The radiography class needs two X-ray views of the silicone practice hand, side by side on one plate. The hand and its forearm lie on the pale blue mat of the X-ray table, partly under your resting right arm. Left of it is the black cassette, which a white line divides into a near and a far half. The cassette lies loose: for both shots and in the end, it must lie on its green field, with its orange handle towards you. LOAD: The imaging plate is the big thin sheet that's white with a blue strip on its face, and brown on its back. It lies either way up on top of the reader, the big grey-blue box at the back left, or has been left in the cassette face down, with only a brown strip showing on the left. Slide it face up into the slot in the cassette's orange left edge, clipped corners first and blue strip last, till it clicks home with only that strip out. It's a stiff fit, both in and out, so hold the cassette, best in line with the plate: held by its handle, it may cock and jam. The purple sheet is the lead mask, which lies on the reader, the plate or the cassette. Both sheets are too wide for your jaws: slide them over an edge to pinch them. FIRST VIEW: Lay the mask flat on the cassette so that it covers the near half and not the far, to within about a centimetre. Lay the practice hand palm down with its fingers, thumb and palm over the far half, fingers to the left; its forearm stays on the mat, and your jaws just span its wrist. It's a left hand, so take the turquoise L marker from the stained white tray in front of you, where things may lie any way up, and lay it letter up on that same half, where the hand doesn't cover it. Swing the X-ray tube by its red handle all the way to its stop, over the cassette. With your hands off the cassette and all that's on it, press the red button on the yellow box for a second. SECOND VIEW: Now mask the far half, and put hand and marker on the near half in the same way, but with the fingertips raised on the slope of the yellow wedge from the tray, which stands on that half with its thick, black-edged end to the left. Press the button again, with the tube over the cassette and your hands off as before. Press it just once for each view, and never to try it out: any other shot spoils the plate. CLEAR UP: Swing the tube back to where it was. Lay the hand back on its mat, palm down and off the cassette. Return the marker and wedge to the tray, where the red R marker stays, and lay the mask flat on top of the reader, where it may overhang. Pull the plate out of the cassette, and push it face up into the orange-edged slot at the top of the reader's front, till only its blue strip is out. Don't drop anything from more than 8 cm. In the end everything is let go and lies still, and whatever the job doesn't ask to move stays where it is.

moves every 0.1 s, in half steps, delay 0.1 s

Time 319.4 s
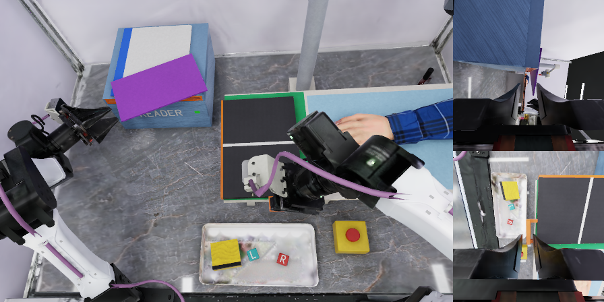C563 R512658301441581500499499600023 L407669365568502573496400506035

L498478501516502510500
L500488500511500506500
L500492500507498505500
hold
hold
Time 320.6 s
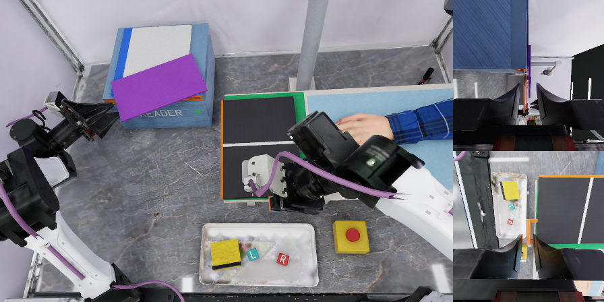C563 R512658301441581500499499600023 L411666366566500575500400500035

L517502504
L518502503
L520502504500498500500
L515500503
L508500501
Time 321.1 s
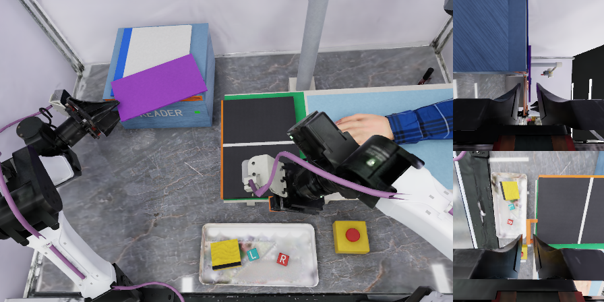C563 R512658301441581500499499600023 L415666367567500575500400500035

hold
hold
hold
L499502498500496500465
L500502497500498500465
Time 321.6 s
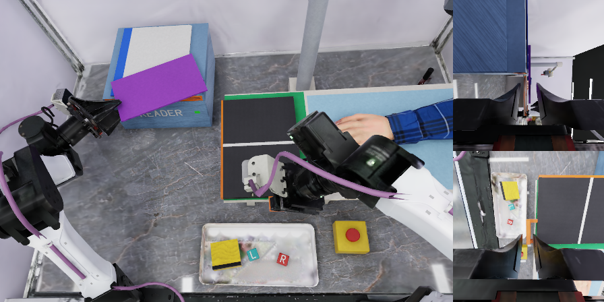C563 R512658301441581500499499600023 L415666367566499575500400499014

L502500499500498500477
L502508499
L500508500
L498506501
L498506501
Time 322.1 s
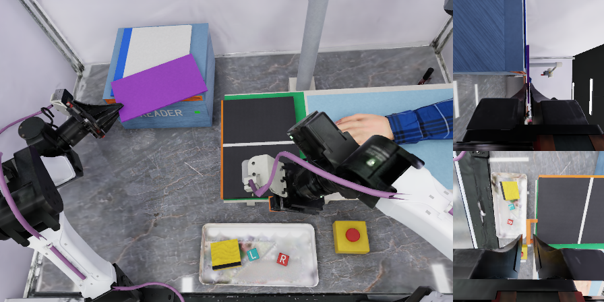C563 R512658301441581500499499600023 L415666367566499576500400499004

L498506501
L498506501
L500506500
L500506500
L500506500
L500506500
L500504500
L500504500
L500504500
L498504501
L500504500
L500504500
L500504500
L500504500
L500504500
L500504500
L500504500
L500504500
R536484514500522506477 L500484500496500498496
R569468528501542510477 L500462500492500497496
R599458542503558516484 L500438500495500497496
R614448553508566519500 L500414500
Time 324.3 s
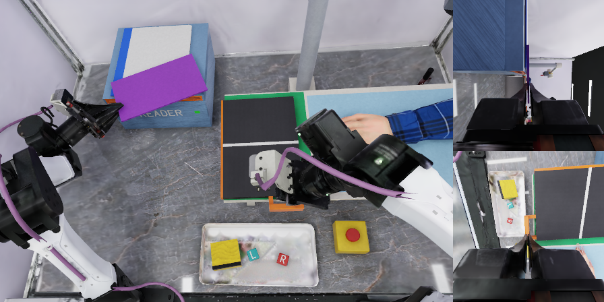C563 R520657304440580507513500599000 L415665367565502576498400504004

R610450551511564519500 L520406483507506502496
R605460552510562518500 L538398467515510505496
R601466550508562519500 L569412439519518507496
R601464550508562519500 L595440414518522506496
R601462550511560519500 L608466399513526502496
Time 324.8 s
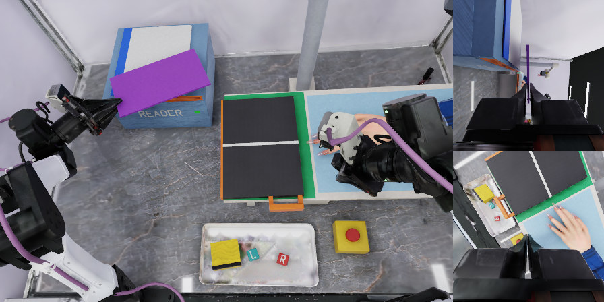C563 R542650313443573537553499585000 L422656360567503575498400506004

R601458550514560520500 L610474398513528502496
R601462547514558517500 L607468398517528504496
R602466545513556515500 L607464398522528505496
R567474532512538511500 L607464398522528505496
R535482520509520508500 L604466400523526502496
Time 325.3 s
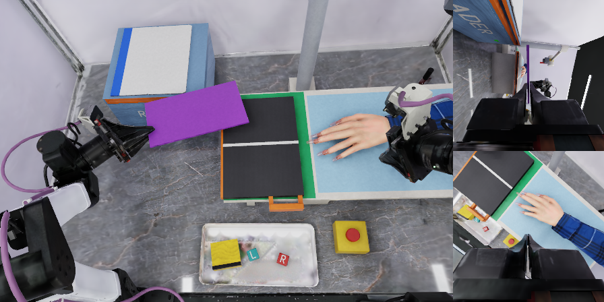C563 R563644321455567560580501560000 L444658340577505564498400509004

R506486510510506505500 L601468406520524502496
R501488507508502503500 L599470407518522500496
R500488506507502502500 L590466417520520499496
R502488506508502501500 L581468425519516497496
R502490506507502502500 L555480450519510497496
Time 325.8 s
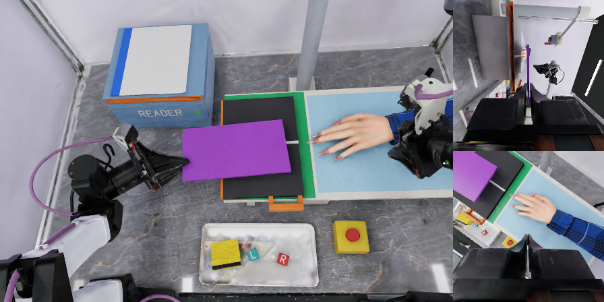C563 R563644321455565561581501558000 L464658321586504550501400505004

R501492504 L535492470519506494496
R503496503 L515502490519504494496
R503500503 L504506502520502496496
R504502502 L503506503519502494496
L501504502520504493496
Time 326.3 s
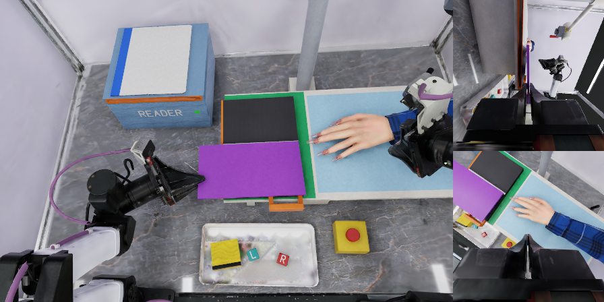C563 R563642322455563563582500558000 L469666317587505549502400507004

L503494500519504494496
L502490499512504495496
L502488496509504495496
L502490496509504495496
L502500496506504495496
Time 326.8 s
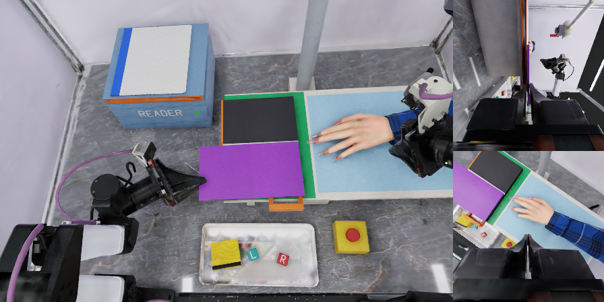C563 R563642322455563564582500557000 L469669317587502549502400501005

L503506497502504496496
L503504497502504496496
hold
hold
hold
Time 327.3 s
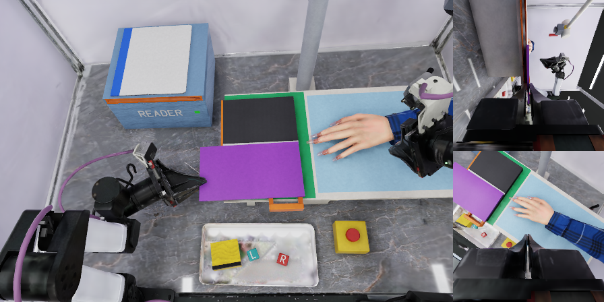C563 R563642322455563563582500557000 L469669317587500549500400499004

hold
hold
hold
hold
hold
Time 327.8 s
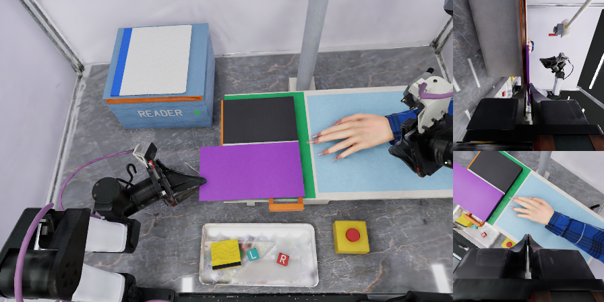C563 R563643322455563563582500557000 L469669317587500549500400499004

hold
L500502497499504498532
L500502497499504498532
L500500497499504498528
L502488499
L502482499507502499500
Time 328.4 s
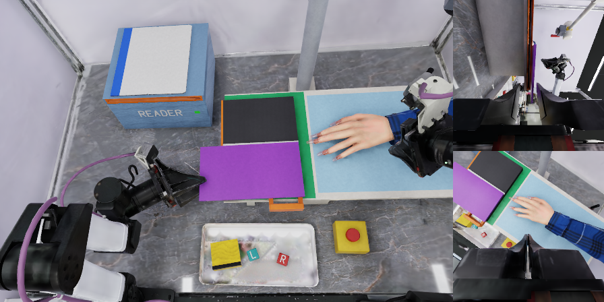C563 R563643322455563563582500557000 L469672317587502549500400503035

L502484499507502499500
L502484499506502498500
L500486500
L500488500
L472496498503500503500
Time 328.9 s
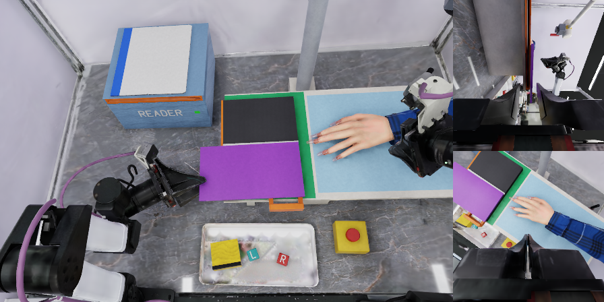C563 R563643322455563563582500557000 L469671317588501548500400501035

L442506494502500506500
L432506513513482521500
L437510531522468534500
L458502546529466546500
L459502569528462555500
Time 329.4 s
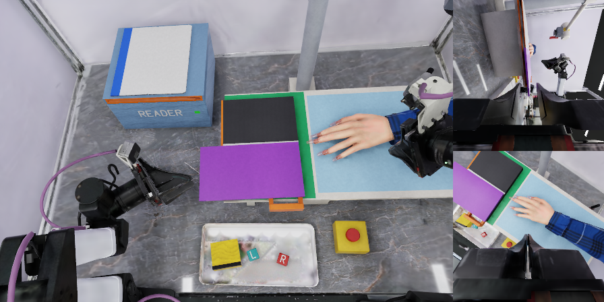C563 R563643322455563563582501557000 L460666318583502555511402486035

L454506597524458561500
L452510610518458567500
L457508613516464574500
L462504612514468578500
L469500614515472582500
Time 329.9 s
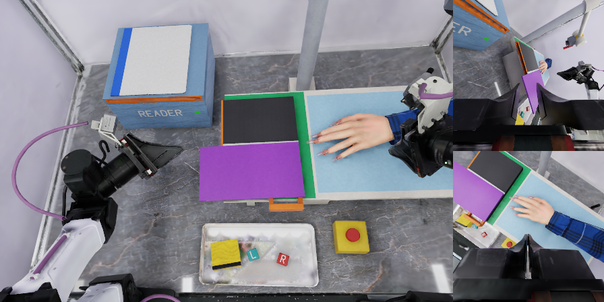C563 R563643322455563563582501557000 L454657337567513573548418470035

L470506615515474585500
L474514620510476586500
L474514623510476586500
L475512627509476587500
L476512631509476587500
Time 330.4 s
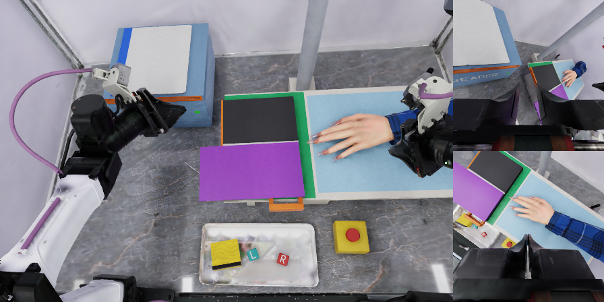C563 R563643322455563563582501557000 L454649362548530582584456467035

L477516639508476586500
L476520641506476584500
L478530643502478580500
L476534641501478578500
L480540639499480572500
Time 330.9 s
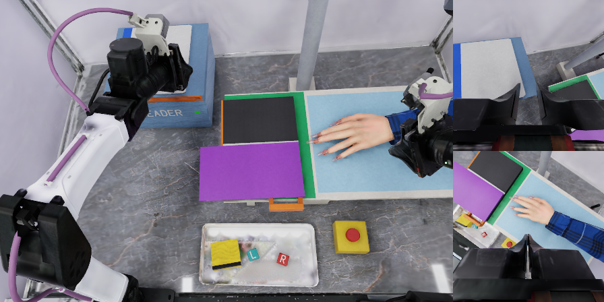C563 R563643322455563563582501557000 L456648387528539588596493472035

L481548635497482571500
L488548627498484559500
L495546617499486551500
L490536574497490537500
L486526536497492524500
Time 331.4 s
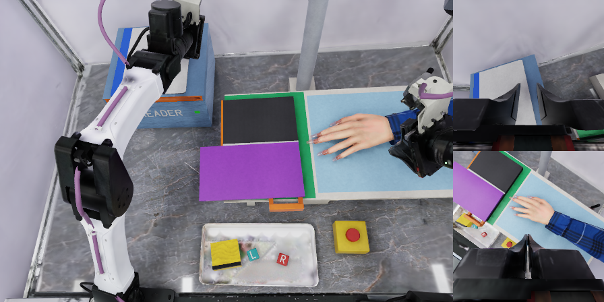C563 R563643322455563563582501557000 L459652412511541590595523478035

L481520503495494515500
L483506499498494510500
L487506500499494508500
L487506500498494507500
L490504501498496507500
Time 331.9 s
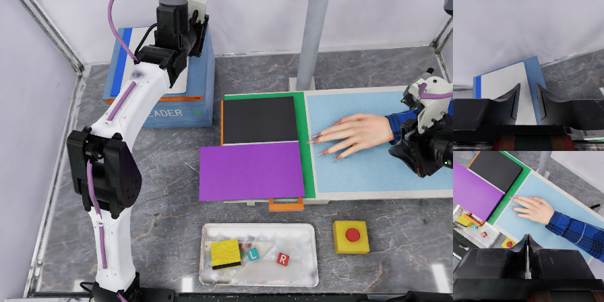C563 R563643322455563563582501557000 L457654413507543590594527479035

L493504501
L497502503
hold
L503504503
L503508503
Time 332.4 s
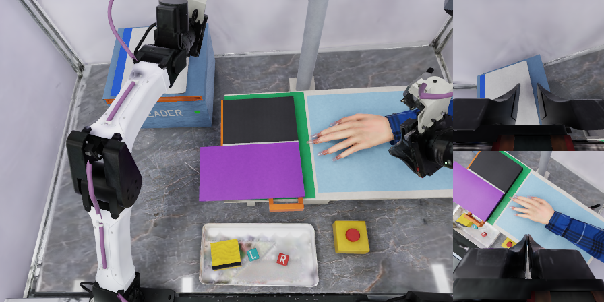C563 R563643322455563563582501557000 L456653413505544590594529480035

L501508502
L501510502
L501506502
hold
hold
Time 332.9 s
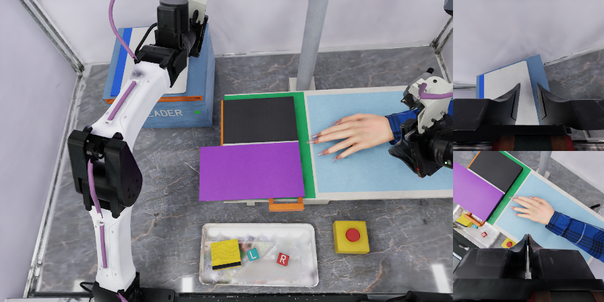C563 R563643322455563563582501557000 L456655413505544590594529480035

hold
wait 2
L503508500502500499492
L503516503503500497492
L503524503503500497494
L501532502
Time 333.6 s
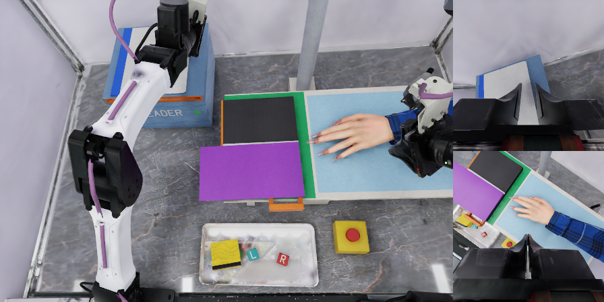C563 R563643322455563563582501557000 L456655413505543590594529481028

L502528499
L502522499
L503520500
L500518500
L502522499
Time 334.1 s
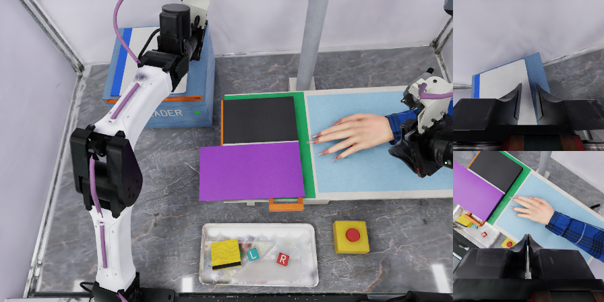C563 R563643322455563563582501557000 L456659413505544590594529481028

L500522497499500498500
L502524496
L500520497
L500520497
L500518497
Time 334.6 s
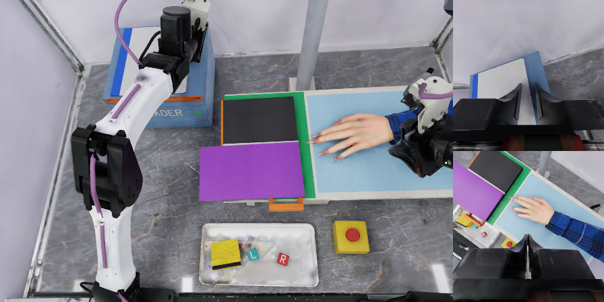C563 R563643322455563563582501557000 L456660413505544590594529481028

L500518497
L500518497
L502518496
L502516496
L500516494
L499514496
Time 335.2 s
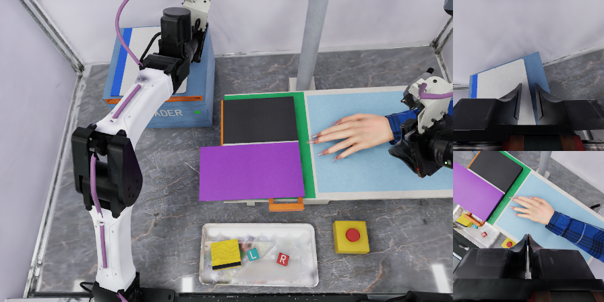C563 R563643322455563563582501557000 L456660414505542591594529481028

L499516493
L498514491493500501500
L493516492493500501500
L488516492493500501500
L482516492493500501500
L482514492494502502500
L477514491494502502500
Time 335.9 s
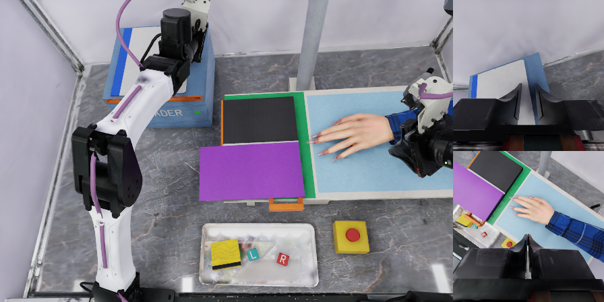C563 R563643322455563563582501557000 L456660414505541591594529482028

L471514494491502502500
L465514493491502502500
L459514493490500503500
L454514492491498505500
L451514492491498505500
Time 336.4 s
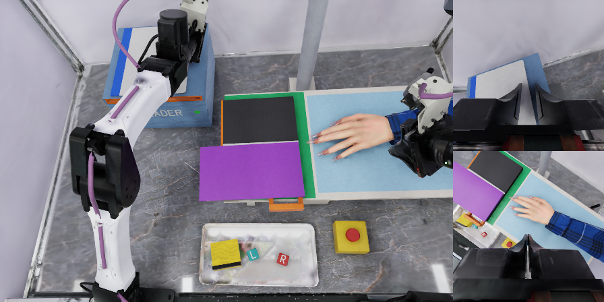C563 R563643322455563563582501557000 L456660414509540591594527479028

L444514493492496507500
L438514492491494508500
L433514492489492509500
L427512492489492509500
L421512491491490511500
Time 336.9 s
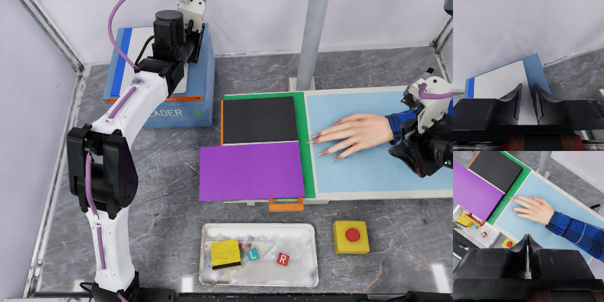C563 R563643322455563563582501557000 L456660414513540591594525476028

L418512491491488511500
L418512491491488511500
L420512492489488512500
L418512491489488512500
L414512492489486512500
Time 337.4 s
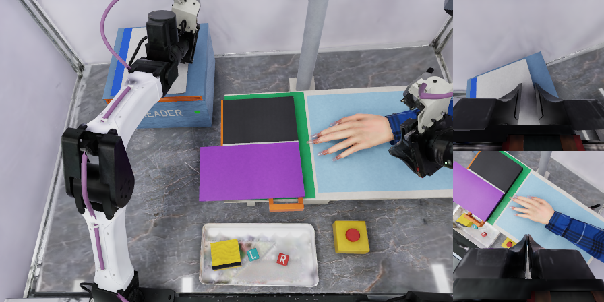C563 R563643322455563563582501557000 L453660414515540591594524474028

L408512492490486513500
L403512491490484513500
L397512491490484513500
L396512492490482513500
L396510492490482516500
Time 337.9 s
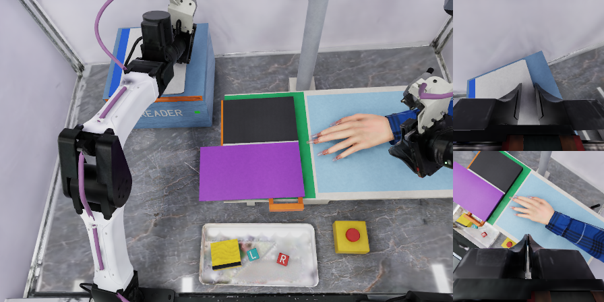C563 R563643322455563563582501557000 L451660414517539590593523473028

L397510491490482516500
L397510491490482516500
L397512491492482515500
L394510491492480515500
L394512491489480515500
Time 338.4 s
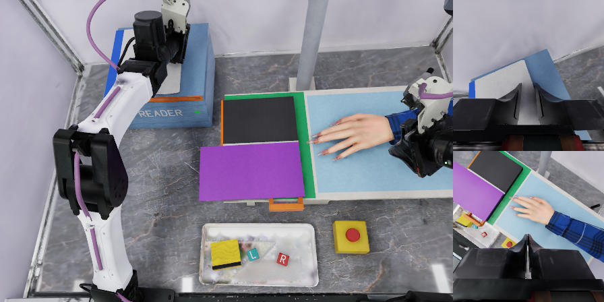C563 R563643322455563563582501557000 L447660414517539590593524472028

L394510491489480515500
L394510491489480515500
L394510491489480515500
L394510491490480516500
L399512489492480515500
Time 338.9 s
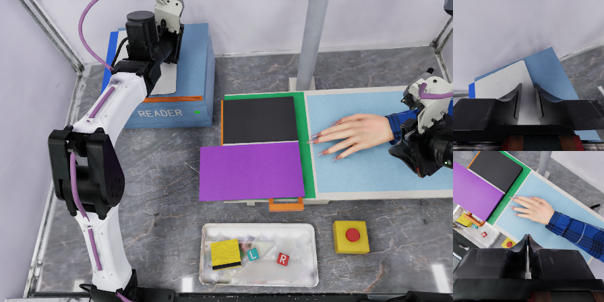C563 R563643322455563563582501557000 L444660415517539590593524472028

L399512489492480515500
L399512489490478513500
L402512490489478515500
L404512490489478515500
L409514489489478515500
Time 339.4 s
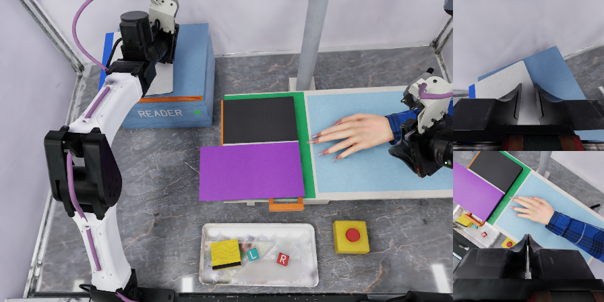C563 R563643322455563563582501557000 L441660415517539590593524472028

L410514490489478515500
L410514490489478515500
L410514490489478515500
L411514489489478515500
L411512489489478515500
L411514489489478515500
L403516488487478516500
L396518486486478517500
L393516489487480516500
L389514490489480515500
L386514490489480515500
L396514489489480515500
L423516487489486512500
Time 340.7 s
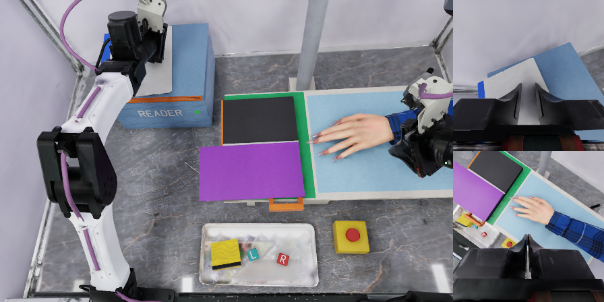C563 R563643322455563563582501557000 L430659416511539591594526477028

L444516484488492510500
L446514486489492509500
L440516486489492509500
L443516486488492508500
L443514486488492508500
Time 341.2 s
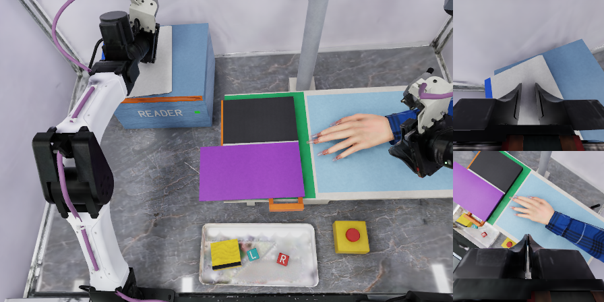C563 R563643322455563563582501557000 L427659416510539592594527478028

L447514485488494508500
L450514485488494508500
L451514486488494508500
L456514485488492508500
L459514485488492508500
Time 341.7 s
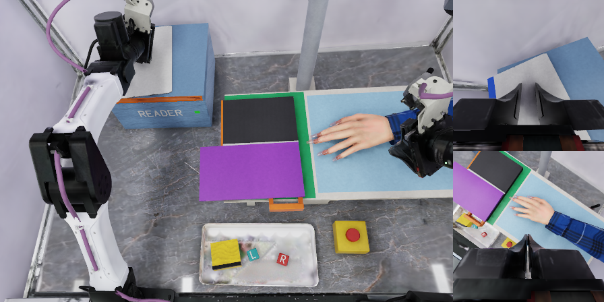C563 R563643322455563563582501557000 L425659416510539591594527478028

L461514486488492508500
L460514484488492508500
L461514486488492508500
L467514486490494506500
L467514486490494506500
L471514488490494506500
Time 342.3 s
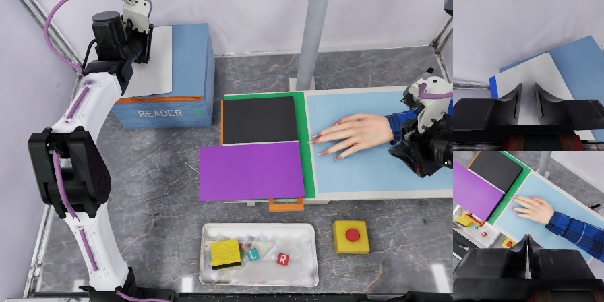C563 R563643322455563563582501557000 L423659415508540591594528479028

L480514489490496503500
L492514491491498502500
L500514494494498500500
L503512495
L502510496
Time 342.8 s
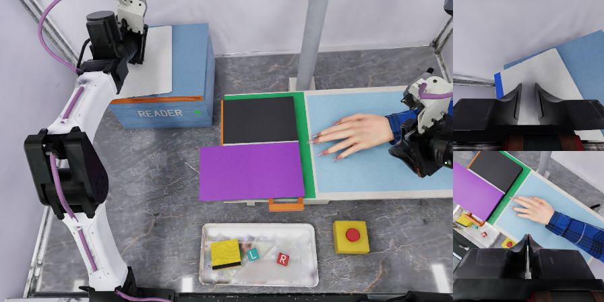C563 R563643322455563563582501557000 L420659414506542591593530480028

L503496492492500499500
L504480486489500499500
L506448489493498495500
L513420497502500490500
L518406469516496470500
L523394441529492451500
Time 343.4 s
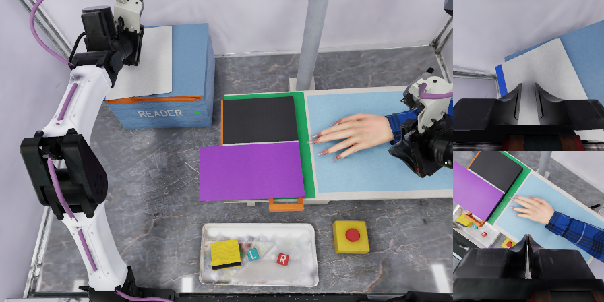C563 R563643322455563563582501557000 L417658410503553585594528480028

L522398402536486432500
L521380390544484423500
L525378400553482415500
L525380413559482409500
L527396427561482405500
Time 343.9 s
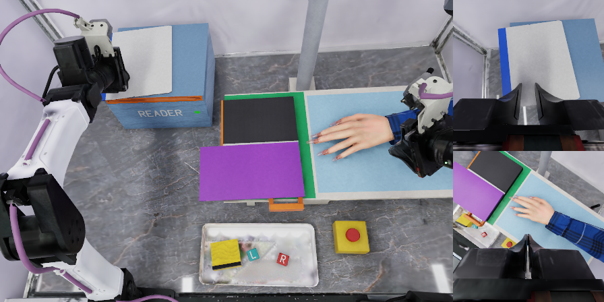C563 R563643322455563563582501557000 L413657381503550587600493501028

L525404437563484404500
L519412449563486404500
L516414457561490405500
L510418465561492405500
L506422471560494407500
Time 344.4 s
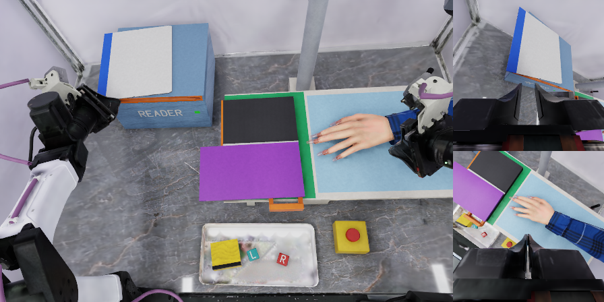C563 R563643322455563563582501557000 L409662364503535594580443519028

L500430479558496408500
L494434487558498408500
L484436506558500408500
L476450521555504408500
L471474543550508417500
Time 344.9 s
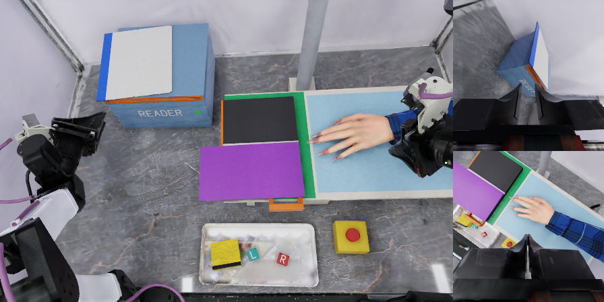C563 R563643322455563563582501557000 L400669359500521598532407520028

L469486556547510426500
L491460545545514454500
L507420533546514479500
L521382521548516501500
L523380517548516509500
